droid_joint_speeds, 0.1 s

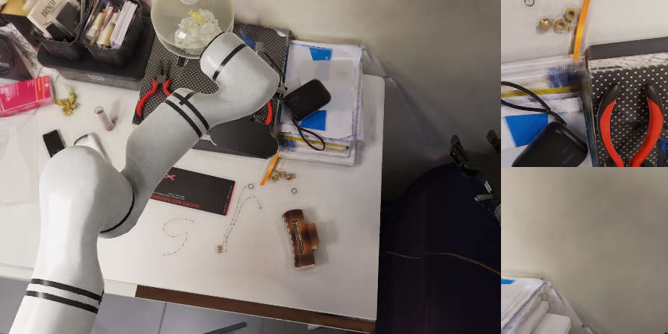R joints 10 117 -54 -84 -110 -52 120, 523 -319 125, 92 26 -29, 27 -96 -1, 62. L joints -92 -96 122 31 115 70 -29, 575 61 126, 45 -8 -89, 14 99 -1, 29. Camera 121 27 889, 37 5 -93, 13 -99 0

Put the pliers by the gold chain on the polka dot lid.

[0.00, 0.00, 0.00, 0.00, 0.00, 0.00, 0.00, 0.00, 0.01, 0.01, 0.00, 0.03, 0.01, 0.01, -0.01, 1.00]
